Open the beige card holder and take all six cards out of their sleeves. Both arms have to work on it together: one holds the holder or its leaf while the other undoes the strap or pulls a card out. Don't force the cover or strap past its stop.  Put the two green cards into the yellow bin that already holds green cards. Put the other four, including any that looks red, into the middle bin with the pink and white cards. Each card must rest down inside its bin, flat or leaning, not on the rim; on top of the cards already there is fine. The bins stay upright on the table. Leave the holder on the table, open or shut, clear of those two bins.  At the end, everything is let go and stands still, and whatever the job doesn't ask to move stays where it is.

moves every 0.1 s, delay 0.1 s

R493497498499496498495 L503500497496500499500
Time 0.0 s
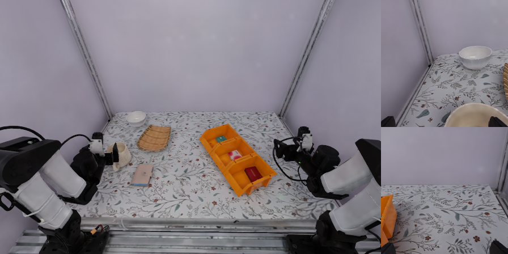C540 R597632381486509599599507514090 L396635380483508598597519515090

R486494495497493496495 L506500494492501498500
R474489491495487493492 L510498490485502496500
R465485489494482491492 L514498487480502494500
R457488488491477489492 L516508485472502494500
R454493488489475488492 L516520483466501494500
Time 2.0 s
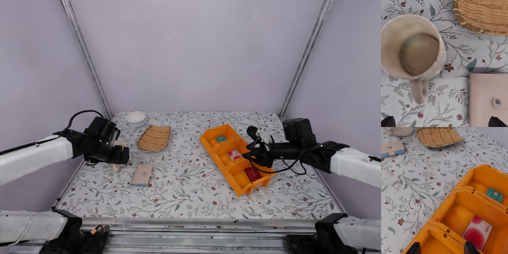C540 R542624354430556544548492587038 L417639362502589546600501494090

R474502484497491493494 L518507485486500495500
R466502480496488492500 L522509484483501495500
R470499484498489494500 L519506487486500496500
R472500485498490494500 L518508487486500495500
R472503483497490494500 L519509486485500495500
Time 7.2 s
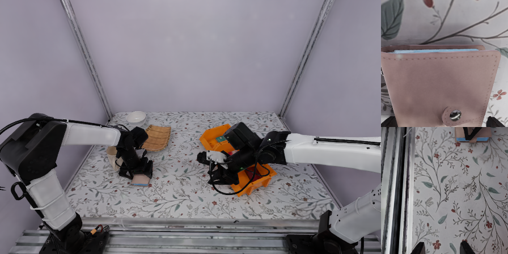C540 R509632332435576505507500600033 L437665355515599497599485494084

L499503499500502500492
L500501500501502500492
L500501500501501500495
L500501500501501500495
L500501500501501500506
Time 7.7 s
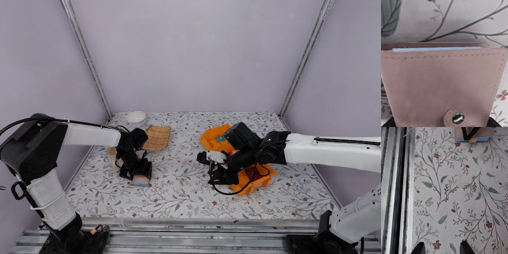C540 R509632332435576505507500600033 L437665354515599497599485493079

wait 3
L506497495
L512494490
L523494481
L532494473
L537494468499497499500
L538494468499494499500
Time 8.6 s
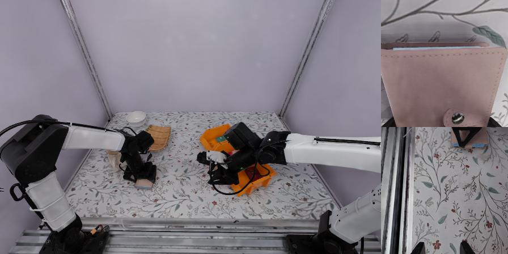C540 R509632332435576505507500600033 L445665348513599498598487486079

L537494469498492498500
L538493469498491498500
L538493471499491497500
L538493473499491498500
L538493477500490498500
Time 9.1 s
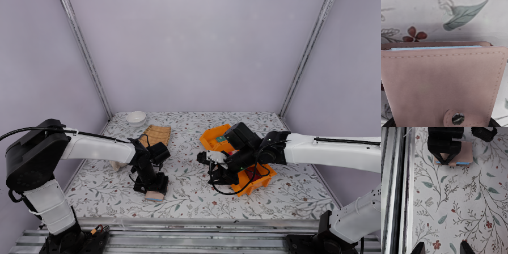C540 R509632332435576505507500600033 L458665335512599497598488485079

L538493479500490498500
L532496487500490497500
L525500493500491497500
L517500500500492497500
L515499502499493497500
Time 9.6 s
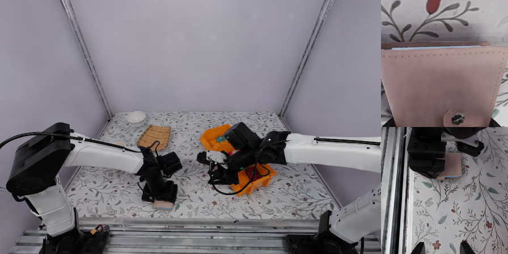C540 R509632332435575505507500600032 L466665328511599498599489489079

L514499502499494497500
L513499502500495497500
L513499502500496497514
L512499502500496497511
L511499503500497497509
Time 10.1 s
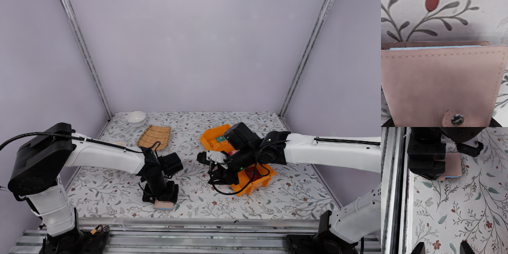C540 R509632332435576505507500600032 L467666328511599498599488492088

L506497504500497497500
L505497503501499497500
L504497503
L502487503
L500476503
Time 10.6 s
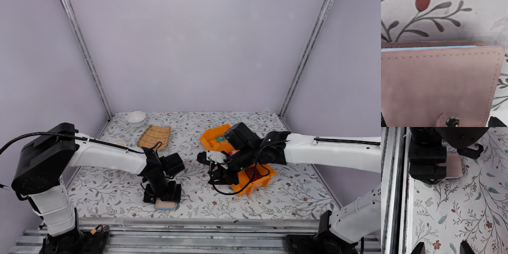C540 R509632332435576505507500600032 L469666328513599498599487494089

L499472507500502493500
L495470509499503488500
R491502500 L491474511498505482500
R482504501 L489480512498507478500
R474505502 L490488510497509477495
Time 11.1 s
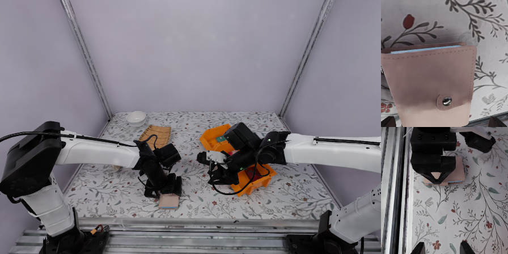C540 R508633332435576504507501600032 L470658333530595496595470495089

R471502503 L493492507497511478495
R473492505501502503500 L497492504499510482492
R480486506502502504500 L498490503500511480492
R487486506502502504500 L498488503500510479492
R491487505501502504500 L497488503500509481492
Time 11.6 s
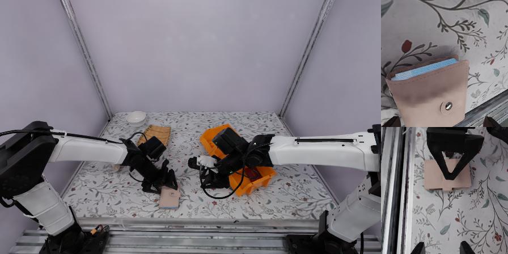C540 R502637332437577502505501600032 L469658337551585489585448492077

R492488504501502503500 L498488503500509482492
R493489504501502503500 L499489501501509483492
R493489504501502502500 L497491501500509483492
R494490503 L495495498499507488492
R495492502 L495497497499507488492
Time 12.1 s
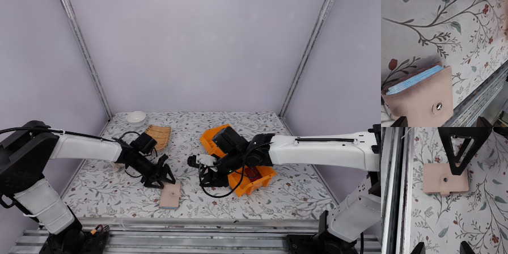C540 R501635333435576504507500600032 L470654341568572486572431488063

R498498500 L495499496498507489492
L494502494497506492492
L494503493498504495492
L495502491498504498492
L494502491499503499492
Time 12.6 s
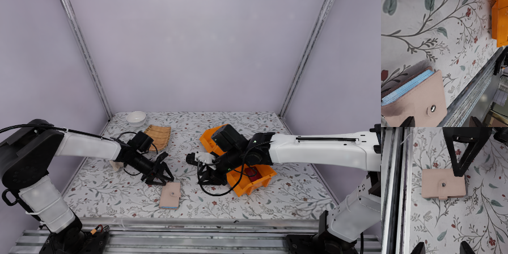C540 R500634333435575505507500600032 L471653342574565483564424487049

L493503491499503500492
L493504492499502501492
L493503493499502501492
L494502495499501501492
L496500496499500501492
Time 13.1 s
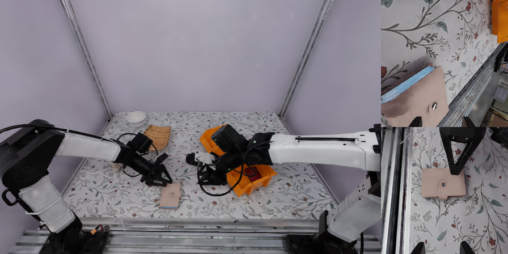C540 R500634333435576505507500600032 L470654341574565481563424485035

L497500497499500501492
L499498498499500500492
L500497500500500500492
L501497501500500499492
L501497502501500499492
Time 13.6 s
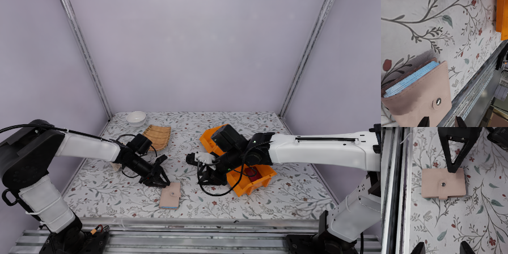C540 R500634333435576505507500600032 L469655340573565480564424487021

L501497502501500499492
L501497502501500499492
L501498502501500500493
L501499501501500500495
L501499501500500500495
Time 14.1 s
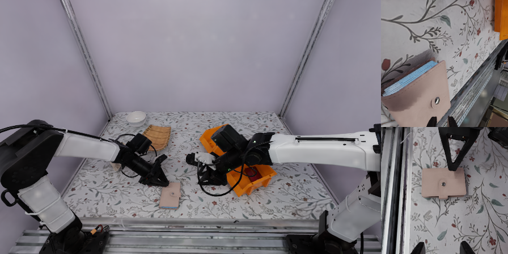C540 R500634333435576505507500600032 L469654340573565480564424486006

L501499501500500500495
hold
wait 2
L501499501
hold
hold
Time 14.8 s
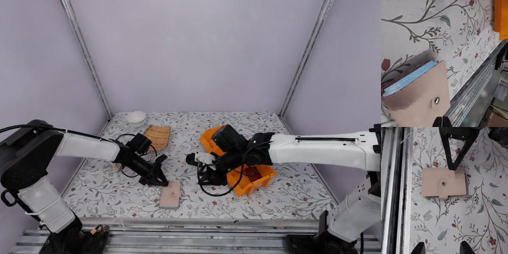C540 R500634333435576505507500600032 L469654340573565480564424486000

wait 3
R492506500 L503509502
R485513500 L506516503
R474522501 L507520504500501500500
R467526503 L506523503
R468520506501503503500 L504519503
R468515508502504505500 L504515502
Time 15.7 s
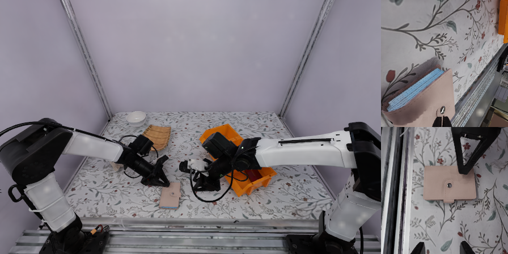C540 R493645331438579501504502600032 L470658342573565480564424486000

R470510509502504505500 L503514500
R471507509502504506500 L502514499
R474507508502504505500 L501515497
R480505506502503504500 L500514496
R483502506502503504500 L499515495
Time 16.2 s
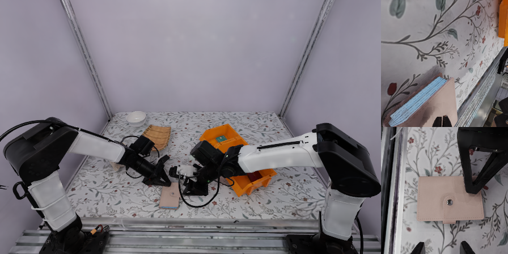C540 R485651332437578503506501600032 L471659343574564481563423485000

R485500506501503504500 L499516494
R487500506501503504500 L498517494
R488501505501503503500 L498517493
R488502505501503503500 L498517492498500502500
R488502505501503503500 L497517492498500502500
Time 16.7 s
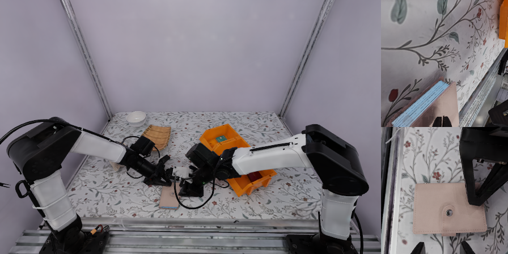C540 R481653332437577503506501600032 L471660344575564482562423484000

R489501505501502503500 L497517492497500502500
R492499505501502503500 L498516492497500502500
R494497504501502503500 L498515492497500502500
R495495504501502503500 L497514492497500502500
R495495504501502503500 L497513492497500502500
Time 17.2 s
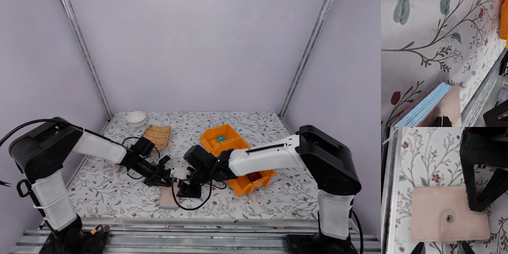C540 R480654332436577504507501600032 L471661344575564482562423484000

R496496504501502502500 L497513492497500502500
R496496504501502502500 L497512492497500502500
R497497503 L497511493497500503500
R498498501 L496511493497500504500
L496511494497500505500
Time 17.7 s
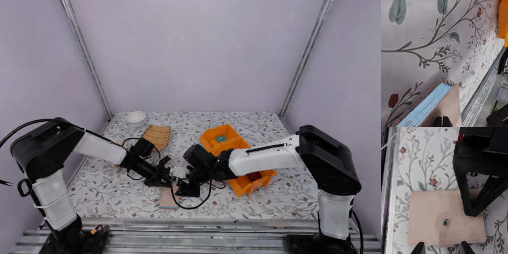C540 R479653334435576506508500600032 L472661343576562482560422483000

L495511494497500505500
L495511494497500505500
L495511494497500505500
L495511494497500505500
L495511494497499505500
L495511494497499505500
L495511494497499505500
R495508502 L495511494497500505500
R490515503 L495511494497500505500
R489516503 L495511494497500505500
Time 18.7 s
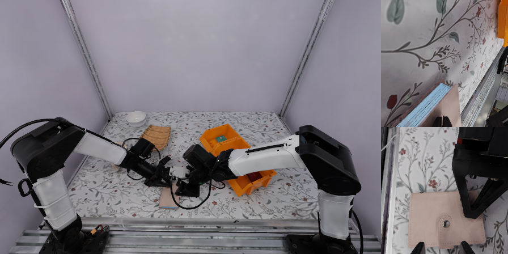C540 R478654334435576506509500600032 L472662343576562482559421483000

R490517502 L495511494497499505500
R491512502 L495511494497499506500
R490508503 L495511494497499506500
R492507503 L495511494497500506500
R494508502 L495511494497499506500
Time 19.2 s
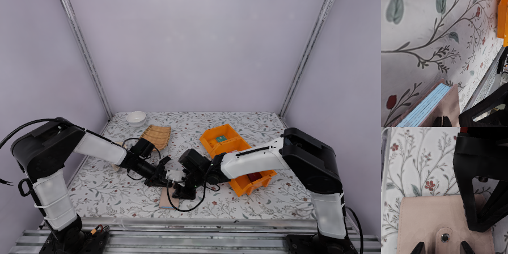C540 R475660334436576505508500600032 L472662343576562482559421483000

R496507502 L495511494497499506500
R496508501 L495511494497499506500
R497508501 L495511494497500506500
R497510501 L495511494497500506500
R499510500 L495511494497500506500
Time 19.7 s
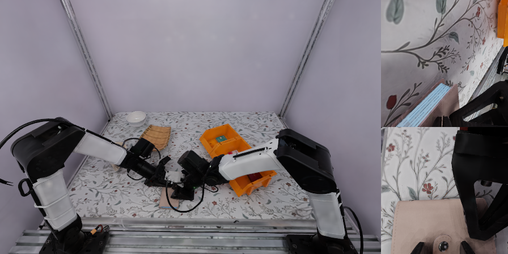C540 R473662335434575506508499600032 L472662343576562482559421483000

R500510500 L495511494497499506500
R502510499 L495511494497499506500
R502510499 L495511494497499506500
R503510499499500498495 L494511494497500506500
R503510499499500498495 L495511494497500506500
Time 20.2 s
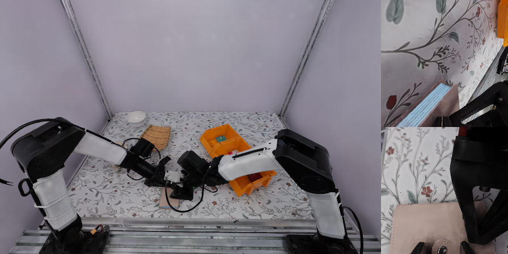C540 R473662335433574506508499600031 L472662343577562481559421483000

R503510499499500498494 L495511494497499506500
R503510499499500498494 L495511494497499506500
R504509499499501498494 L494511494497499506500
R504509500499501497494 L495511494497500505500
R504509501500501497494 L495511494497500505500
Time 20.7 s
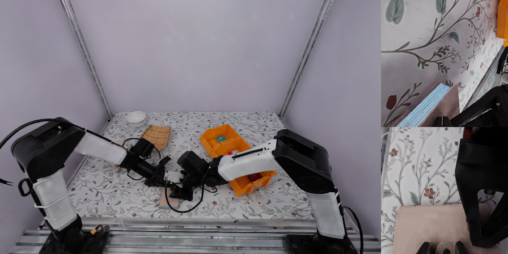C540 R472662335433574505508501600023 L472662343577562481559421483000

R504509500500500497494 L495511494497500506500
R505509499500500497494 L494511494497499506500
R505509499500500497494 L494511494497499506500
R505509499500500497495 L495510495497499505500
R505509499500500497495 L495510495497499505500
